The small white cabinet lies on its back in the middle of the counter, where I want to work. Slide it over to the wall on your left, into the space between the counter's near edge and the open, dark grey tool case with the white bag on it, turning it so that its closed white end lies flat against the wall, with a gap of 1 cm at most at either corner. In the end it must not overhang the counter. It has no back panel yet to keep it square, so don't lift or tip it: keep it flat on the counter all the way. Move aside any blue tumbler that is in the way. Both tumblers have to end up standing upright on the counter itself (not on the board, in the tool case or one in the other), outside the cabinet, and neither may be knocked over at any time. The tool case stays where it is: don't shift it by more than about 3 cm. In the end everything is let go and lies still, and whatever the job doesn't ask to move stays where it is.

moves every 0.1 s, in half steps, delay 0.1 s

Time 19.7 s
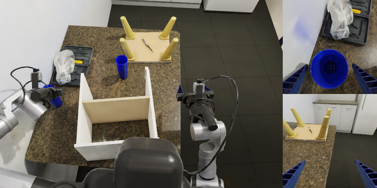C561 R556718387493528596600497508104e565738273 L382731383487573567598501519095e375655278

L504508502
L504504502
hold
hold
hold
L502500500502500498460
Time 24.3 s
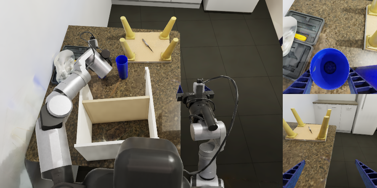C561 R556718387493528596600497508104e565738273 L439730429484574566597499524061e425666325

L500510502
L502510502
L502510502502498500490
L500510502
L502506500
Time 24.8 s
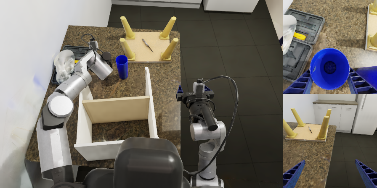C561 R556718387493528596600497508104e565738273 L439732429484573566597499525061e426667325

hold
L502504498
hold
hold
hold
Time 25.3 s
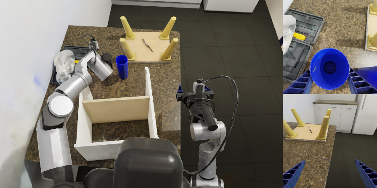C561 R556718387493528596600497508104e565738273 L439732429484573567597499525061e426667325

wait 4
L502502500498500500527
L502502500498500500527
L500500500500500500522
L498496502
L498496502
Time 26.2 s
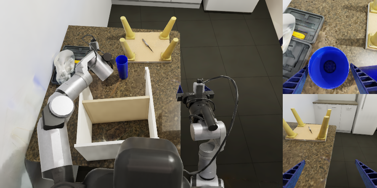C561 R556718387493528596600497508104e565738273 L439733429484573566597499525087e426667325

hold
hold
L504474496
L503450492500500502500
L506420483500498502500
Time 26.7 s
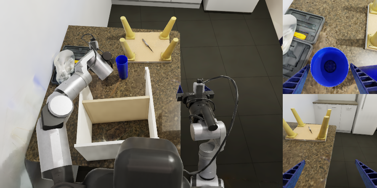C561 R556718387493528596600497508104e565738273 L439728428483573566597500525087e426664324

L510406475498496500500
L514394464496490496468
L518396456494486497468
L522404443492478497482
L525414433487472495500
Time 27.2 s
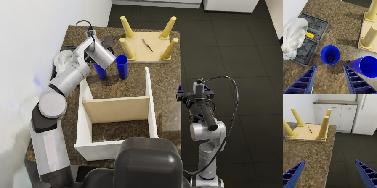C561 R556718387493528596600497508104e565738273 L442704417476577559593501537056e428652321

L530438435487472493500
L524458441489472493500
L516476458491480495500
L518484456493478493500
L520490440489470491500
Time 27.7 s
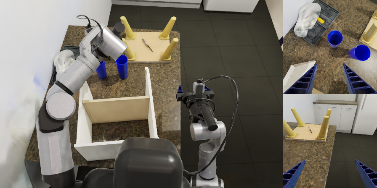C561 R556718387493528596600497508104e565738273 L448694402469584544581500558056e436645319

L518494460491482495500
L516498462493482493500
L520502444489470489500
L528500435489468489500
L528502435489468489500
